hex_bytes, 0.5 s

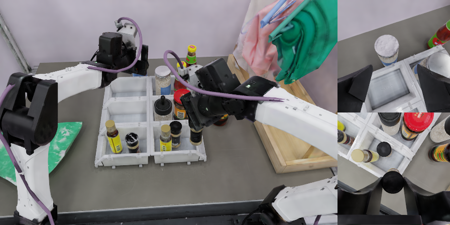R 82 578 461, -37 76 53, 82 -1 58, 41. L -120 590 739, 30 36 88, 95 -2 -32, 86. Camera 765, 0 76 65, 100 0 0

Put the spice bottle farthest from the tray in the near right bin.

7F277B81380F8097FAFFF7DD7A08B982F8437F0000
